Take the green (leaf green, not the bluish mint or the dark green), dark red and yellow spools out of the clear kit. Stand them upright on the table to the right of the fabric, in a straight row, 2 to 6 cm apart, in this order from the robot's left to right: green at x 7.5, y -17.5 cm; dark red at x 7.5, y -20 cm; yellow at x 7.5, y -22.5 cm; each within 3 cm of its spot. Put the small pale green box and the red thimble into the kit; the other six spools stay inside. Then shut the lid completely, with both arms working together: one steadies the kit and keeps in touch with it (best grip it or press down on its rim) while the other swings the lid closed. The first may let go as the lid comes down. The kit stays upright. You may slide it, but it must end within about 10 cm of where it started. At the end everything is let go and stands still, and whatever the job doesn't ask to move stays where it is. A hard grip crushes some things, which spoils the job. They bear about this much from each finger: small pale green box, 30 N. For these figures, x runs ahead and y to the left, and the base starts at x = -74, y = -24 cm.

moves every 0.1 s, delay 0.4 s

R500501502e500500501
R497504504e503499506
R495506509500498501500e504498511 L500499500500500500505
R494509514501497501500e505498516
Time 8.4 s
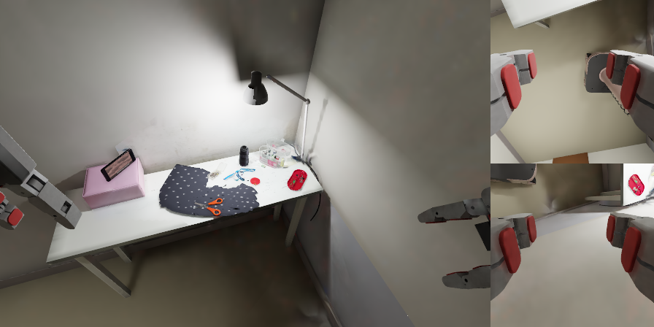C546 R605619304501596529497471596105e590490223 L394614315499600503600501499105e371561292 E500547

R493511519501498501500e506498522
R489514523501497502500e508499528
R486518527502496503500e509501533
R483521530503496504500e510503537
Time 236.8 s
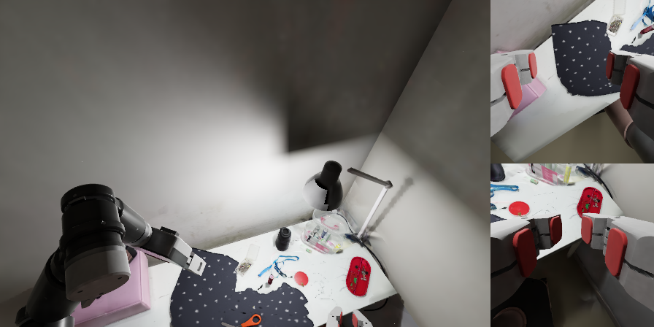C546 R575699288531568566595482475032e599617201 L456668315507598521593501463105e421613269 E500547

hold
hold
hold
hold
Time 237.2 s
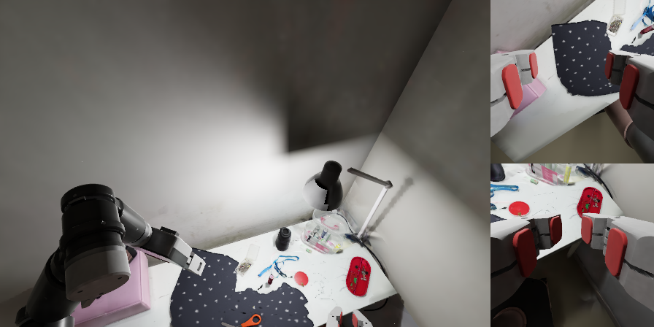C546 R575699288531568566595482475032e599617201 L456668315507598521593501463104e421613269 E500547

hold
hold
hold
hold
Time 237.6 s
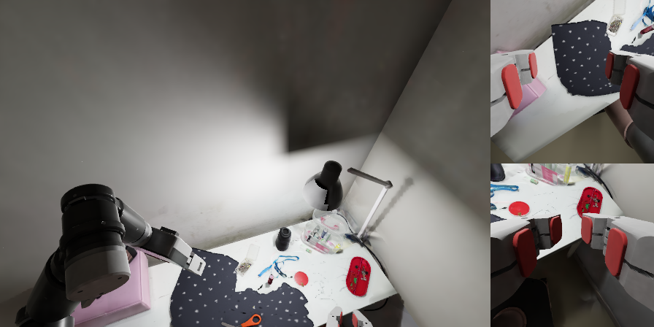C546 R575699288531568566595482475032e599617201 L456668315507598521593501463106e421613269 E500547

hold
hold
hold
hold
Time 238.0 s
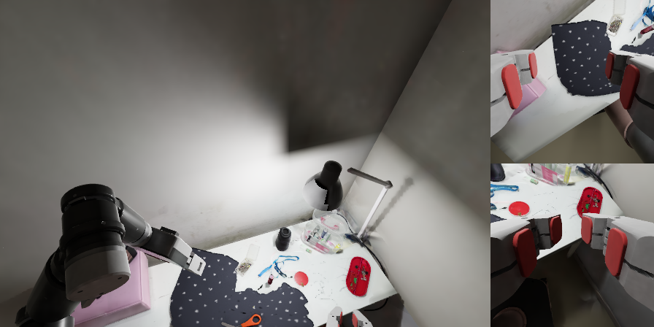C546 R575699288531568566595482475032e599617201 L456668315507598521593501463105e421613269 E500547

hold
hold
hold
hold
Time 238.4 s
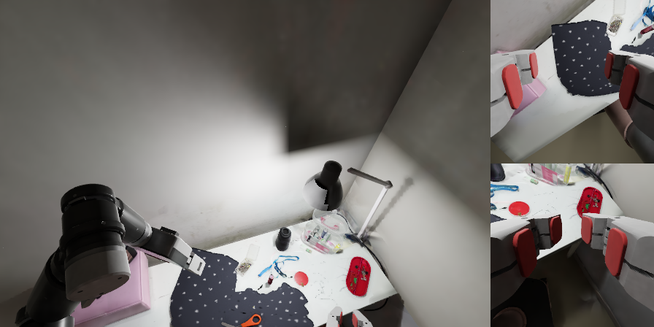C546 R575699288531568566595482475032e599617201 L456668315507598521593501463105e421613269 E500547

hold
hold
hold
hold
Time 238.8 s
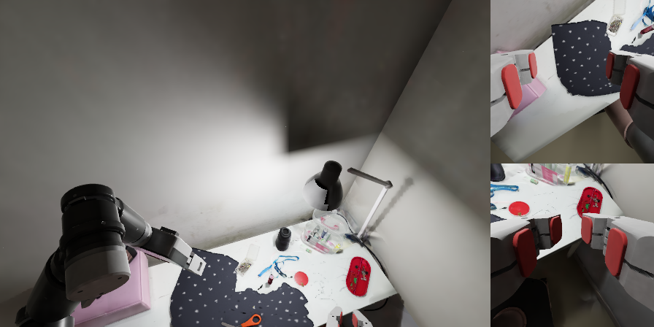C546 R575699288531568566595482475032e599617201 L456668315507598521593501463106e421613269 E500547

hold
hold
hold
hold
